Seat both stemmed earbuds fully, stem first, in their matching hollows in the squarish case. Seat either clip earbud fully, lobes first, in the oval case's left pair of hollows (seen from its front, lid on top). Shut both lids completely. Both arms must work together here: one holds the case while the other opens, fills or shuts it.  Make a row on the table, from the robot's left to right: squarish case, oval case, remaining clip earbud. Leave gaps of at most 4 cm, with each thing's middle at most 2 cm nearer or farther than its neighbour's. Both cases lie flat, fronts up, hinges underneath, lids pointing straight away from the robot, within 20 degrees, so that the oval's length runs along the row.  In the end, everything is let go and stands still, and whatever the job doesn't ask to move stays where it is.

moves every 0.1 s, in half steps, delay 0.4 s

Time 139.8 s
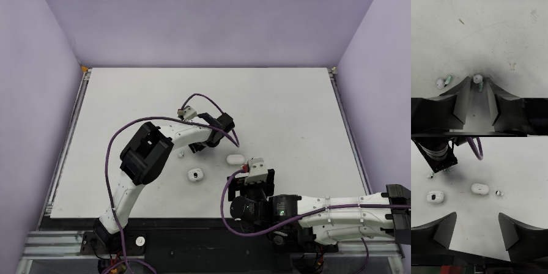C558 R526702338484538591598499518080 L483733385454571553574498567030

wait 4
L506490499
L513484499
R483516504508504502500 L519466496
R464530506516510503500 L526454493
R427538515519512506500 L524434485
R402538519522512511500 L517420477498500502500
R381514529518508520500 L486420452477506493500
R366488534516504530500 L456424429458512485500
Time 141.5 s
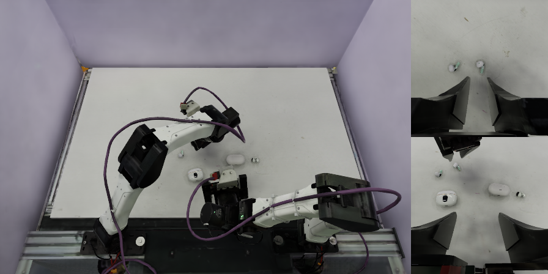C558 R504712341486532594599496516080 L483718376458578546576504564028

R463554510497490505500 L401470402430562429500
R479536503499494506500 L443480426449552442500
R487518503498496508500 L485484448469540456500
R493502503500498508500 L524488466486532470500
R497500503499498506500 L535490473493524476500
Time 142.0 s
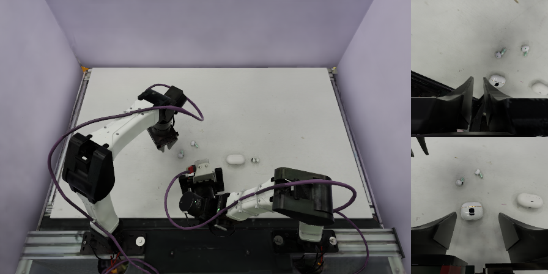C558 R490720347482533593598497520080 L455707362488599512587505550017

L525492481496514483500
R502504502 L520492486497510485500
R503504503 L517492489499506487500
R504504501 L512492492500504490500
R506506499 L509494496
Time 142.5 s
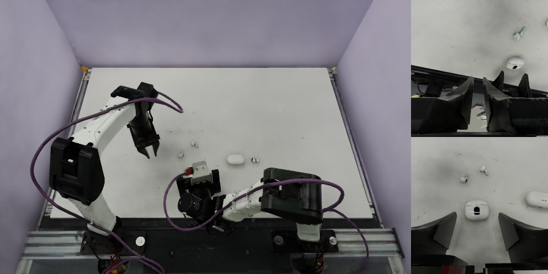C558 R488721347480533592598499521080 L451706357501600500593499537017

R504504499 L504498499
hold
L499502504
L499502504
L499502504
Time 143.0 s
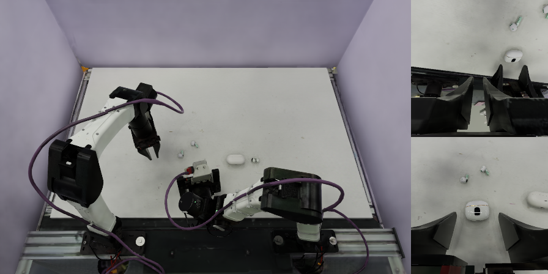C558 R488722348479533592598500522080 L453705355508600499594493534017

L499502504
L499502504
L499502504
L499502504
L499502504
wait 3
R495506513502496500500
R492514525500494500500
R489518530500492500500
R488524528500492500500
R484522519500490500500
R483518511500490502500
R489518506500492502500
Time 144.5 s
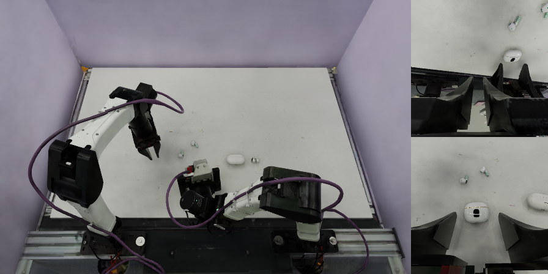C558 R488722350479533592597500522080 L453705355508600499594493533017

R491518502
R494516499
R494518499
R497520497
R497518497
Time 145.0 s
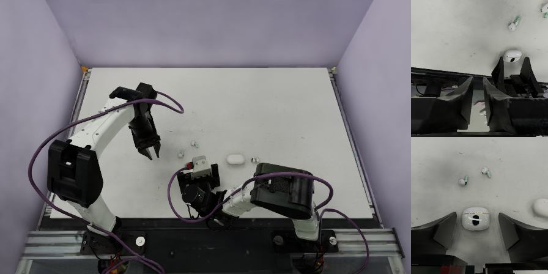C558 R487725353476533591597500526080 L453705355508600499594493533017

R497516497
R497508497
R494504499
R495506497
R497506497
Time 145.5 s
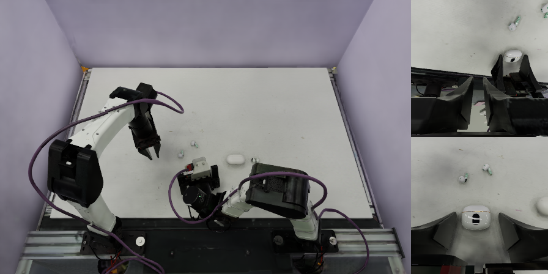C558 R487728353475533591597500526080 L453705355508600499594493533017

R497506497
R497504497
hold
hold
hold
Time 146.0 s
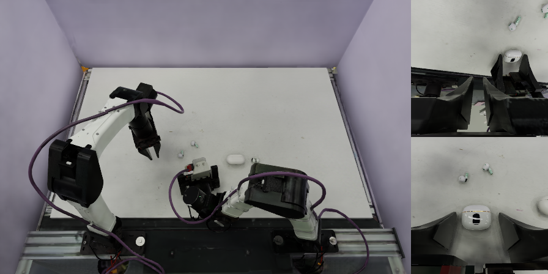C558 R486728353475533591596500526080 L453705355508600499594493534017

R500502498500500500483
R500504498500500500483
R500504498500500500460
R500504500500500500460
R502502500500502500460
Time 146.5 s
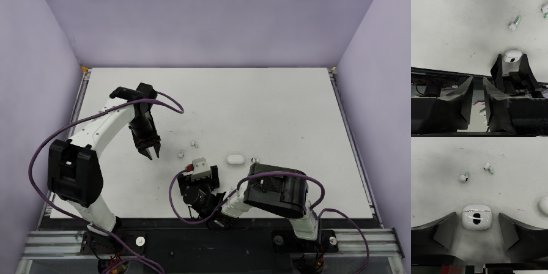C558 R486729353474533591596501527078 L453705355508600499594493534017

R502502500500502500460
R502502500500502500460
R502502500500502498460
R502484500
R502464500
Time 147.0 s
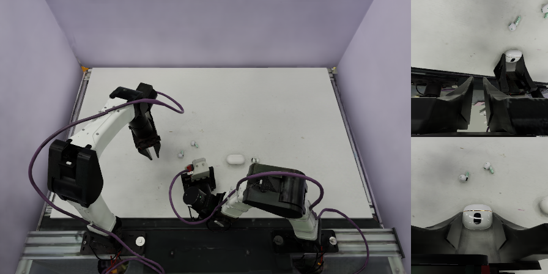C558 R486729353474533591596501527054 L453705355508600499594493534017

R502444500
R502424500
R482402500512504503490 L512500501
R464392498521506505490 L523502499500502498500
R438408505534506502490 L529492507501504494500
R426426512542508495490 L533482516503506488500
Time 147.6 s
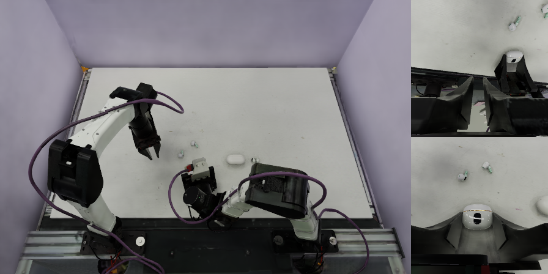C558 R487728353475534591596498527054 L453705355508600499594493534017

R430446521540510495490 L528476521503506486500
R432462528535506491490 L524482513500506484495
R439458527530502496490 L520490502496506483495
R437452527525498499490 L519496496493508484500
R443456524520496500490 L517496496495508485500
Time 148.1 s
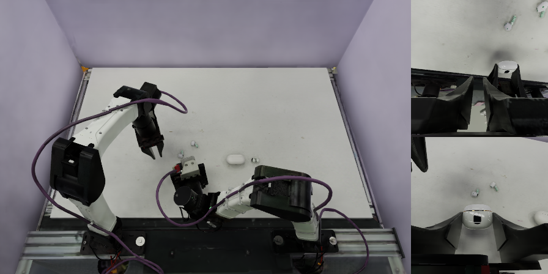C558 R478717353475523594596494527054 L456705357509600500594492532017

R457460519516498502490 L515494499497508487500
R469464511511498505490 L513502495498506489500
R478468505507498506490 L512508492500504492500
R485470505505498507490 L512514490500504492500
R487472503505498507490 L511518486499504494500
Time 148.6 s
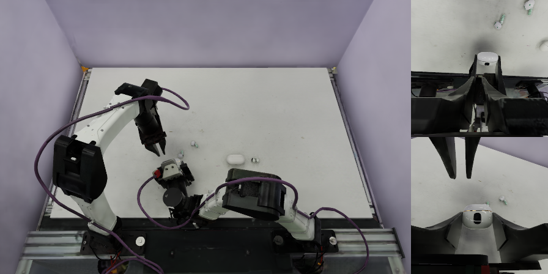C558 R467716356475511596595482527054 L459704358515599498594486531013

R487474503502498509490 L512516484499504494500
R487476503502498509490 L512514484499504494500
R487478503503498507490 L514512483499504494500
R489480502503498507490 L514506485501502494500
R493486503 L511500488502502492500
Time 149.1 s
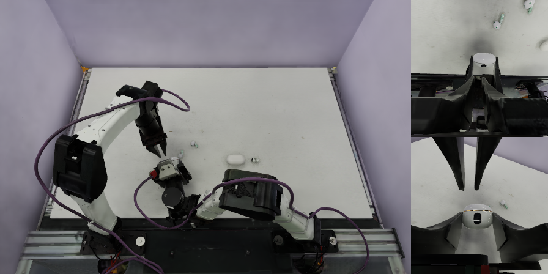C558 R465715357474508596594480527054 L460707358516599498594485530013

R498492502 L510496492502502492500
R498496500 L508492492502500492500
L508492492501500494500
L507492489501500494500
L506492491
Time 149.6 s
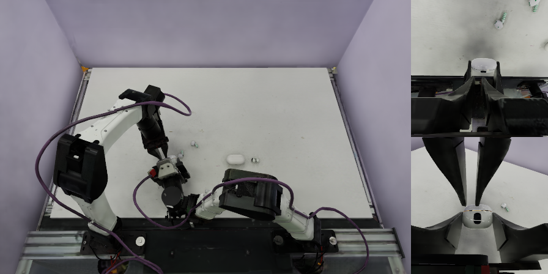C558 R464713357474507596595483527054 L460709356516599497595485529013

L506492493
L505494497
hold
hold
hold
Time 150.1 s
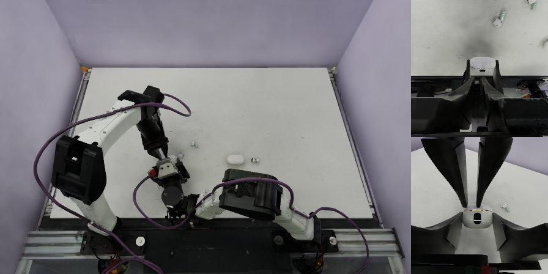C558 R464713357473506596595483527054 L461708356519598498594483529013

hold
L503512507
L508520512
L508522512
L507528514
L504532511
L504534511
L502528509
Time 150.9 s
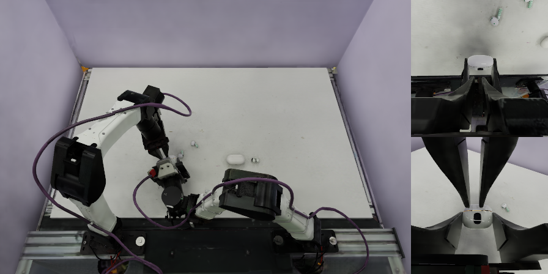C558 R464713357473506596595483527054 L462708356520598499594481529013

L502528509
L501528506
L501532506
L501530506
L501524506
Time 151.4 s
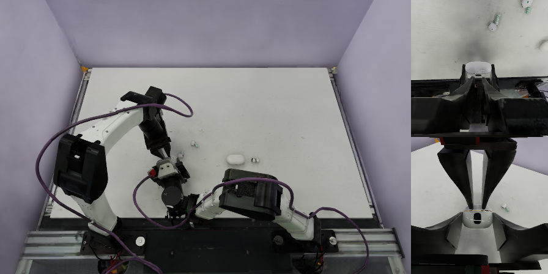C558 R464713357473506596595483527054 L463711357520598499594481529013

L499520504
L499520504
L499520504
L499520504
L499518504
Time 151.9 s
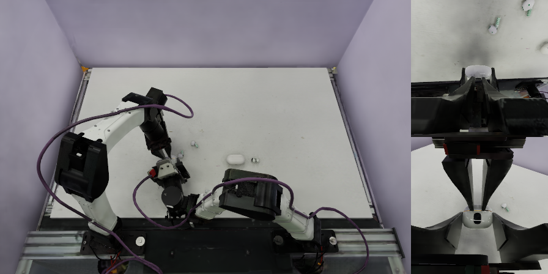C558 R464713357473507596595482527054 L463713358520598499594481529013

R500494502 L499516506
R498490502501500506490 L497512505
R498488502500500508490 L497508505
R498488502500500508490 L497508505
R498488502500500508490 L496508509
R498488502501500506490 L493508515
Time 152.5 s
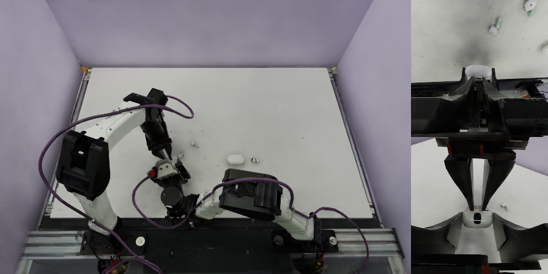C558 R464714357474508596594480527054 L464714358520598497594482529013

R498488502501500506490 L492508519
R498488500501500506490 L493510523
R497488497501500506490 L491514523
R495490497501500506490 L491516521
R495488497501500506490 L489520520
R495488497 L489522522
R495488497 L490520516
R495490497 L490518508501504504500
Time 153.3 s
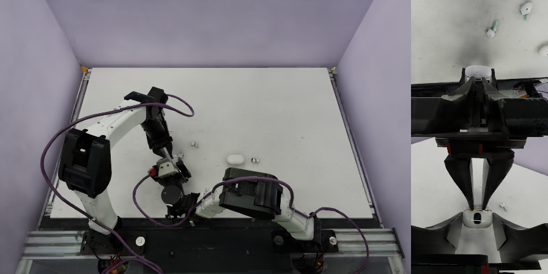C558 R465714358475508596594480526054 L464714360521598497593481530012

R498502498 L491506502
R502520498498500489490 L490498506505504503500
R502520498498500489490 L490496506505504503500
R502520498498500489490 L490496506505504503500
R502520498498500489490 L490496506505504503500
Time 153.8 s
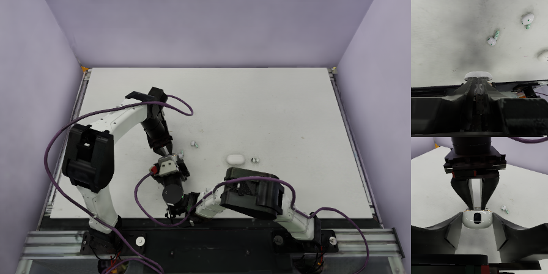C558 R464710358474505597596487526054 L464717362521598496593481531012

R502520498498500489490 L492496507505502503500
R503518497498500489490 L495496505
R503518497498498491490 L495496505
R503518497500498492490 L497496505
R504516499499500494490 L497496505
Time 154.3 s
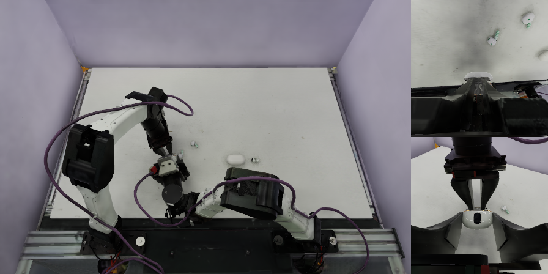C558 R464710358474505597596486526054 L463718362521598496594481530012

R504514499 L499494506
R504514499 L499494504
R504514499 L501496504
R504514499 L503498503
R504514499 L504498501
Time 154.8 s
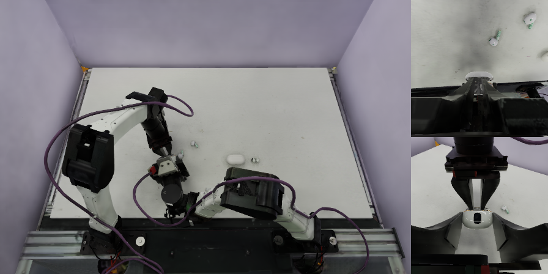C558 R463711358474506596595485527054 L463718362519598496594482529012

R504514499 L504498501
R504512499
R506508501 L503498497
R507506504 L502498492
R509506506 L500498490494500499500
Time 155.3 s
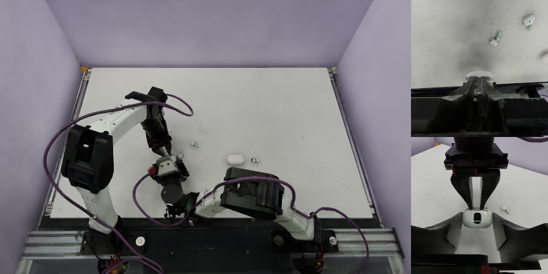C558 R463711358474506596595485527054 L462717363519598498594483528012

R507506506 L500498490
R507504506 L500498492
R507504506 L500498492
R505504503 L500498492
R504502501 L501498494
L501498494
hold
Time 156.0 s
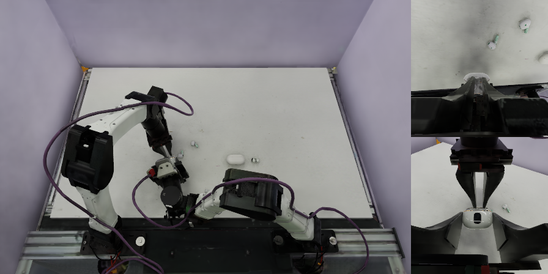C558 R463712357473506596595484528054 L463717364519598500594482528012

hold
hold
hold
hold
R502500502500498500490 L493482513494500499500
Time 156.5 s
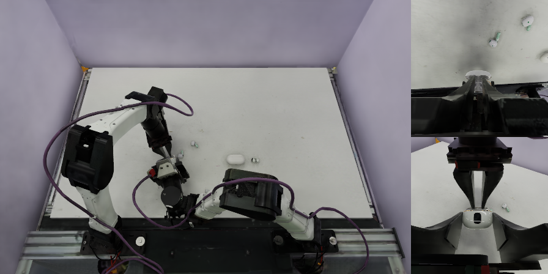C558 R463712357473507596595483527054 L463717363519598498594482528012

R501500504500496502490 L487466524488502497500
R508496526493468505490 L479442530488502497500
R513488550487442511490 L474438525487506501500
R515474571482418518490 L473454475507512508505
R498440575478404534490 L474468441528520514505
R468418562480392545490 L475494417554524522512
R452420541480382545490 L483496429583528525509
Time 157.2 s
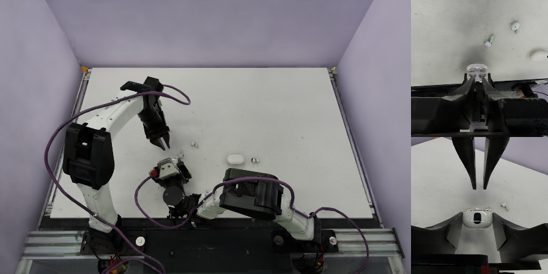C558 R466716358470510595592479532054 L461710368521598499593480530012

R436416529484376546490 L501512478603524525515
R427406525485372548490 L511528523611516527509
R413386532495374550490 L529544572613502525513
R409394531500376547490 L544546598616488524508
R407408522513386542490 L563534612618474520508
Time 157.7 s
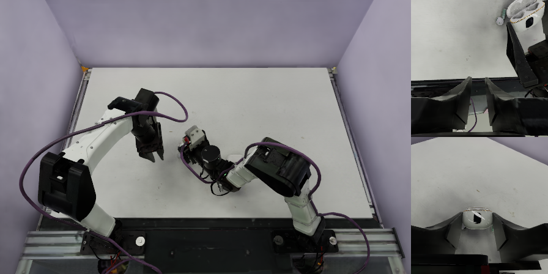C558 R476717379433520572573495568054 L456705352515598515597483515026

R408412510524400540490 L578516618624464513500
R412408507542426542490 L579504608617458508500
R420402511557448546490 L570500591607456499500
R436402519571474551490 L542500571582462492500
R441404524578490554490 L519506551561468485500
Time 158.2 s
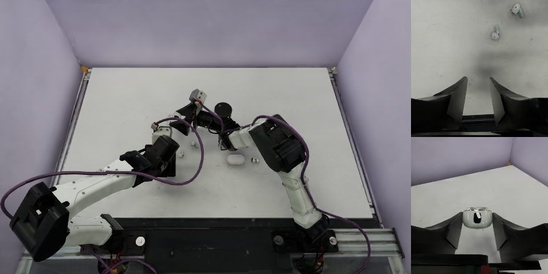C558 R464702397403496523523508597054 L463718353503576565600499496042

R462430506556496541490 L500496535543476483500
R478452489534496524490 L497486524530482486500
R490470481514498509490 L497480516523486489500
R495462485510498508490 L496482509518488492500
R497462487511498507490 L494488507515490495500
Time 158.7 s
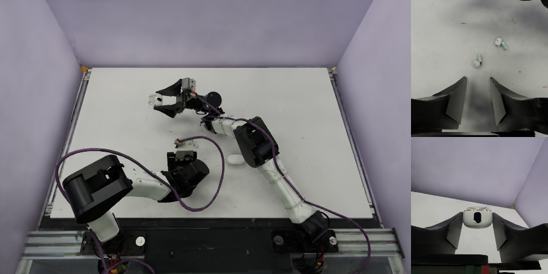C558 R450690406406466494503475597054 L474728364490543590599506508042

R495464487509498506490 L493492505513490497500
R494466489509498506490 L491496504511492498500
R494468489507498506490 L492500500506494501500
R497472493505498505490 L494500499
R500486498
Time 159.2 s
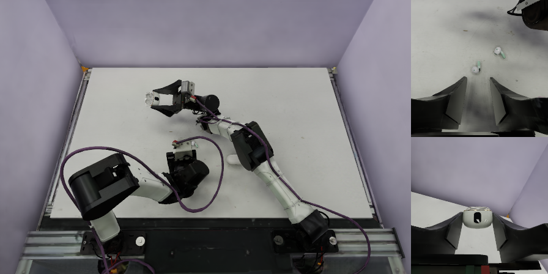C558 R449689406408462491504468595054 L474726366488536593599499513042

R502494502
hold
R502502502
R502502502
R502502502
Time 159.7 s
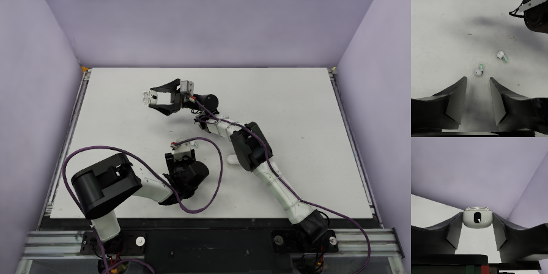C558 R448685404409460488504464593054 L473725367485532593599499517042

R502502502
R502502502
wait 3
L499506514
L496510526498504500500
L495512534
L496512538
L499508533500506498500
L505508526500506498500
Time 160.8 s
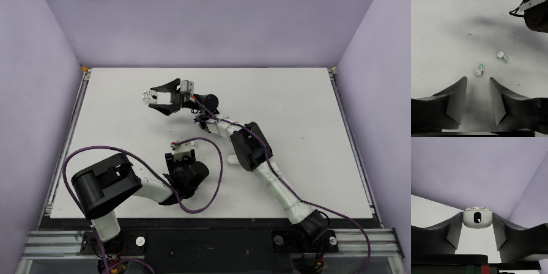C558 R448685404409460488503465594054 L473726367485532593599499517042

L506508518503506497500
L506510511503504497500
L504506509
L503506507
L503508505
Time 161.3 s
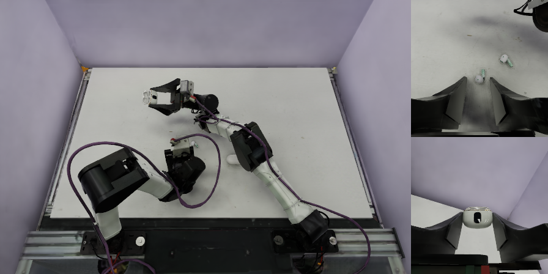C558 R448685404409460488503465594054 L471729371485534593599500516042

L503508505
L501506504
L503500505
hold
hold
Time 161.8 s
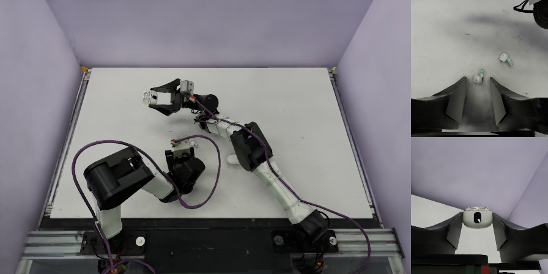C558 R448685404409460488503465594054 L472731372486533593599500515042

hold
hold
hold
hold
hold
hold
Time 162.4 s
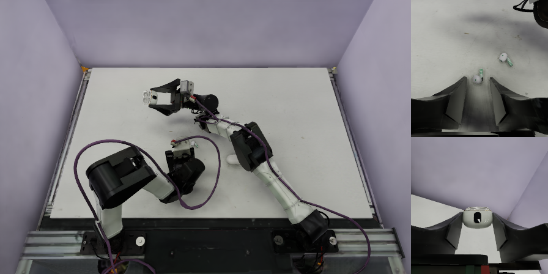C558 R448685404409460488503465594054 L472731372487533594599499515042

hold
hold
hold
L498502502500500500487
L496504501500500500487
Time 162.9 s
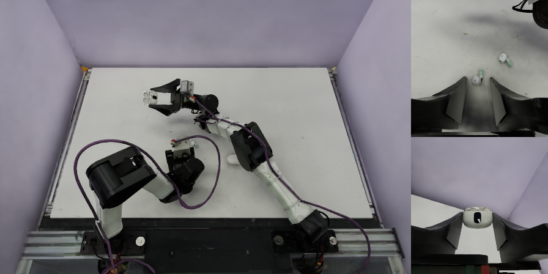C558 R448685404409460488503465594054 L472731372487533594599499514042

L496502501500500500472
L498502500500500500481
L498502498498500502486
L498502498498500502494
L498502498498500502494
L498502498498500502494
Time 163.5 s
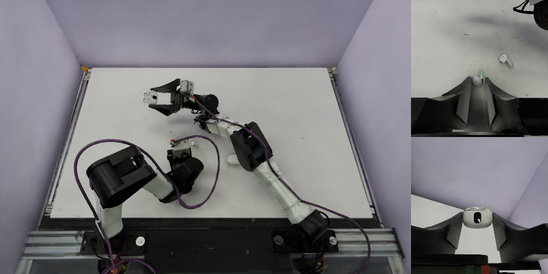C558 R448685404409460488503465594054 L472731373487532594599498514022

L498482498498500502504
L498462498
L498436500
L503412503
L495398511494516509500
L486398517485530519500
L469406522473550537500
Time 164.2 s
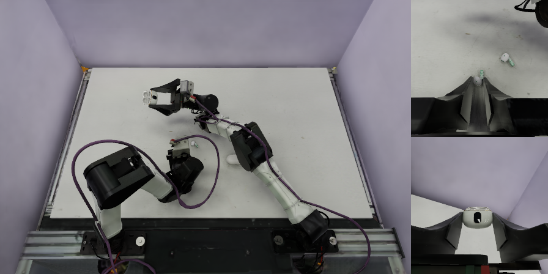C558 R448685404409460488503465594054 L471730372487534593599500514018

L464410523464564549500
L469416522461578557500
L472422516458588560500
L470426514458594558500
L471428512460600559500
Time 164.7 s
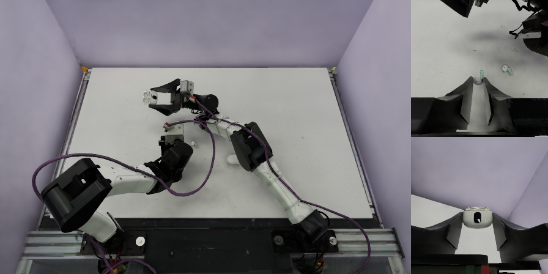C558 R448685404409460488503465594054 L466713375494539592600507504018

L470424514464604553500
L470420516467608548500
L470424522469612540500
L468432524467614536500
L467436528470616526500
